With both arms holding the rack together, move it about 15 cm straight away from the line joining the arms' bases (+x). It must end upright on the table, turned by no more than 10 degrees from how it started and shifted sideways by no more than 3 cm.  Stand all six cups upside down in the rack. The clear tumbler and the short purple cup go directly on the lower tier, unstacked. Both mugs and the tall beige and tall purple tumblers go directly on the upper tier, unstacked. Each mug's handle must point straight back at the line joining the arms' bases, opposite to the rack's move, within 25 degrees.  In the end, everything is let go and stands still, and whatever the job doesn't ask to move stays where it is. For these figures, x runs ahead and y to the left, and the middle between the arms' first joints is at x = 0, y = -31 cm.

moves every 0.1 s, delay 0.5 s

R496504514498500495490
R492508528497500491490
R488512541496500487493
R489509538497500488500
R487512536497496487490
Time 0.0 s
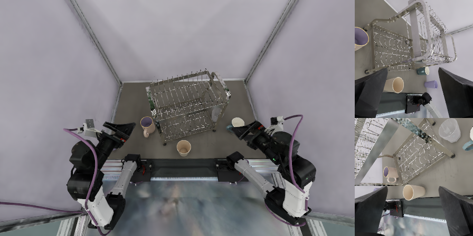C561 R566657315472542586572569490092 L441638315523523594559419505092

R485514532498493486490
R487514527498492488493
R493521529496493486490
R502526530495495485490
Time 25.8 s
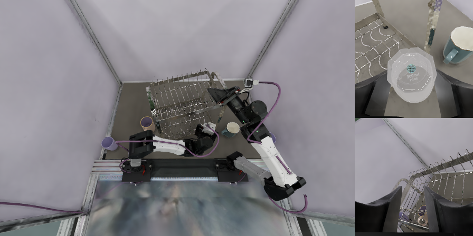C561 R532624355445475580550566556040 L541703341543523587589500455071

R497494496495494503500 L502497510501502498490
R493489492490488506500 L504496521501505498490
R499478493487484510500 L501496532501505498490
R506469495485483512500 L500496536501505497490
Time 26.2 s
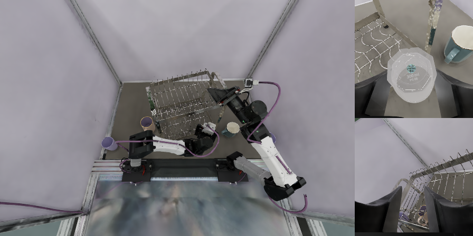C561 R532624355445475580550566556040 L541704341543524587589501455071

R517472502483485512500 L499497535501505496490
R521479505482486512500 L499498534501504495490
R525490508481487511495 L501502527502504495490
R526497510481487510495 L503506522502504495490
R518499504484488509500 L507509511501505497490
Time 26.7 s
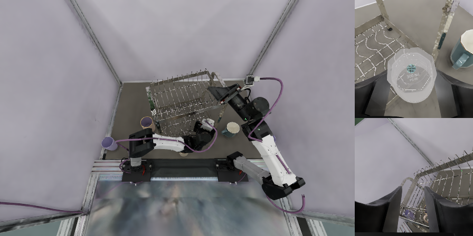C561 R532621355442476577545570556040 L539704347542524587590502456071

R518501504486489508500 L509514505501505498490
R520502504487490508500 L509515502501504498490
R521500503490492507500 L508513501501504497490
R524503507490494507500 L507515500500504498490
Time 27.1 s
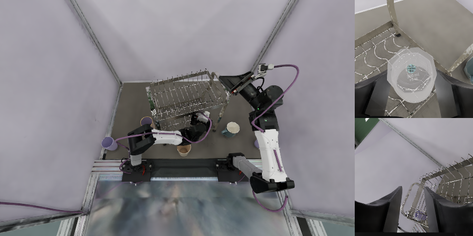C561 R543613361441479578533581548038 L534704361540523589591501459071

R522508508489493508500 L507513500500504498490
R520509508490494507500 L508511499500504498490
R520517511488495508500 L508511498500504498490
R518524513487496509500 L508511498500504498490
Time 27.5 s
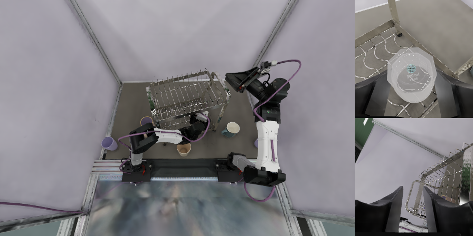C561 R552617368438487577525590535036 L534709364540523589591501458071

R515525511487496509500 L507509498500503498490
R509531512486497510500 L508506498501503498490
R503534512485497510500 L507503498501503498490
R499527508488497509500 L507503498500503498490
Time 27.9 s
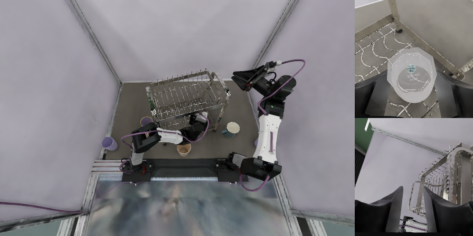C561 R561621372437491577518595526036 L533713364540524588591502458071

R493527510489498508500 L506503498500503498517
R487528512489499508500 L506503498500503498517
R475520511492499506500 L506503498500503498516
R470511512494500504500 L506504497500503499500
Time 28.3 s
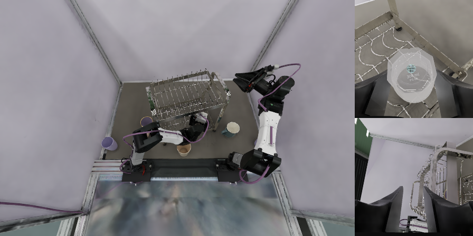C561 R566629377436495577510598515036 L534715364540525588591502458071

R465501509497499503500 L498506492499501500500
R464498506498497502500 L490505488499498501500
R476499505498499502500 L482502476499497502500
R489499505 L476495468499495502500
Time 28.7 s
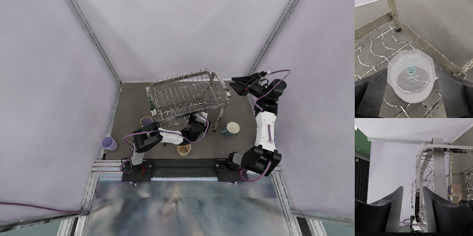C561 R563639379434499575503600504036 L534714364541523588591501458086

R500499505498503502500 L481486468500496500500
R502499505498503502500 L481474466502497499500
R501499503498502501500 L479472466502497500500
R501499503 L476475466502497502500
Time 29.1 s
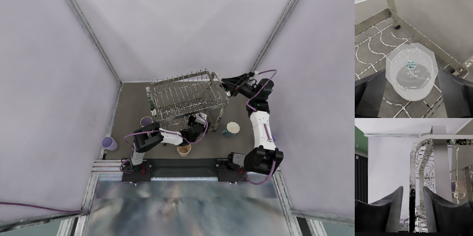C561 R551641380430500571502600502036 L532718363541525588590503457087

R500499502 L488470465502499500495
L497466467501501499495
L504465466501502498500
L502471476
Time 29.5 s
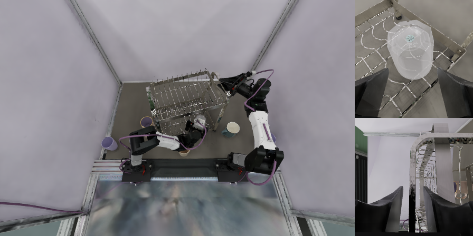C561 R550641381430499572501600502036 L528718354541526587590505457087

L502463478499501494495
R499498499 L500454479498501491495
R500497499 L500446475497502488500
R500498499 L499439473495503485495
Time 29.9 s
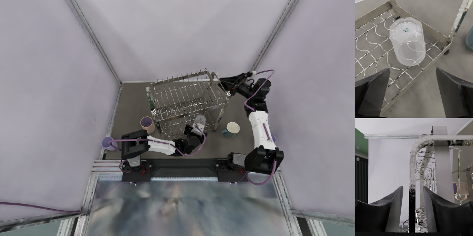C561 R550641381431500573501600502036 L526712344543525587589506454083

L497440474494503485495
L493445476493503486500
L492447476492503486494
L491447476491504486495
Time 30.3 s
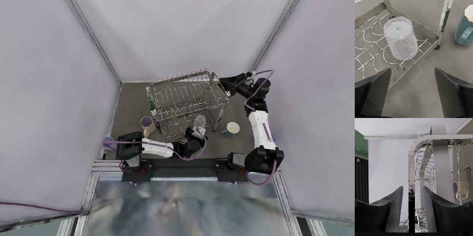C561 R550641382431500573500600500036 L527706336548526584586504449078

L490447477490505486500
L489445478490506485495
L488445479490506485495
L487446480490507486500
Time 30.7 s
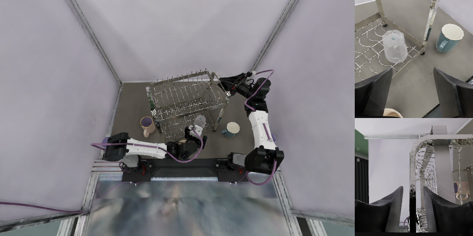C561 R550641382431500573501600500036 L526691329555522581584489446073

L490460484492506490500
L489461486492505491494
L487460487492505490494
L485452487491506488500
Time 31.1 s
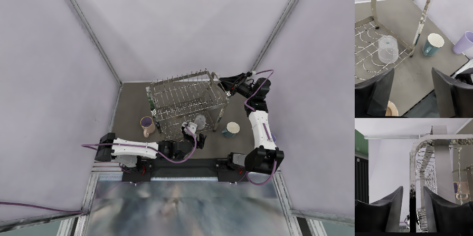C561 R550641382431500573501600500036 L524677324561520577579473445066

L486457489492505489500
L484453491492505489495
L483454494492505489495
L482452496491506489500
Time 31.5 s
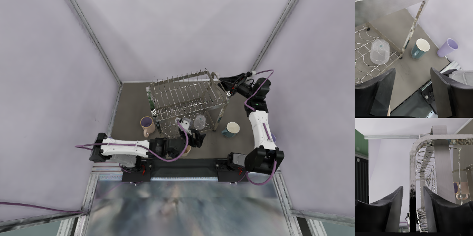C561 R550641382431500573501600500036 L522666321566518573573461444061

L483461496493504491500
L479459502492503490495
L477461505492502490495
L474456509491502489500
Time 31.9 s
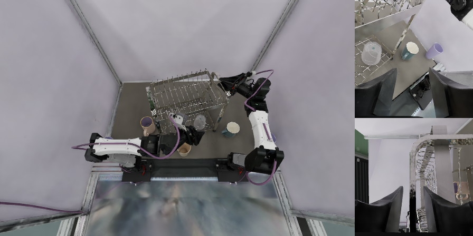C561 R550641382431500573501600500036 L519654319571515569566449444056

L477463505493502490500
L475462505493502489494
L474464506493502489494
L471460511492501488500
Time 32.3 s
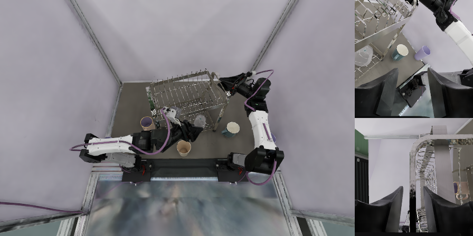C561 R550641382431500573501600500036 L516644319574513566558440445051

L475466506494501490500
L472467506494501489495
L470469507494501489495
L466467513493499487500
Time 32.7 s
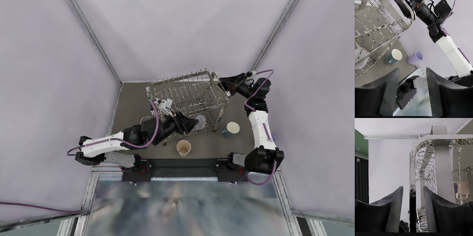C561 R550641382431500573501600500036 L512635322575509566553432449048

L461466515493498486500
L459468512493498485500
L461473510493499486500
L461478509493498486500
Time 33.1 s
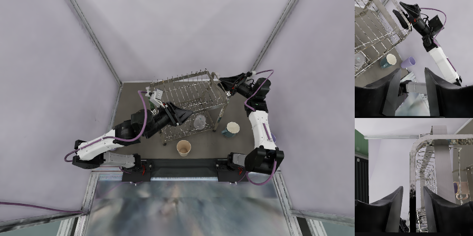C561 R550641382431500573501600500036 L505626328574506567546424455041

L461481508493497486500
L465484506494498487500
L464488505494497487500
L464493506493496487500
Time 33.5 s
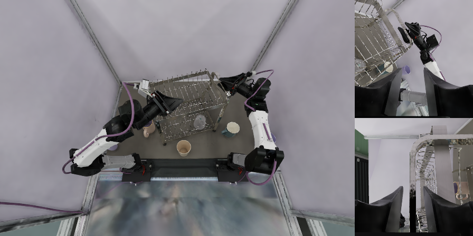C561 R550641382431500573501600500036 L495619337569501572540416463040

L471498504494497490500
L470503503493497489500
L469506503493497488500
L474505502494497490500
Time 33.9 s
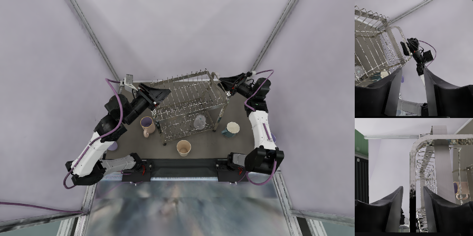C561 R550641382431500573501600500036 L483614345562497578532410471040

L473504499495497489500
L473504496496497488500
L477506497497498489500
L474509498498495489500
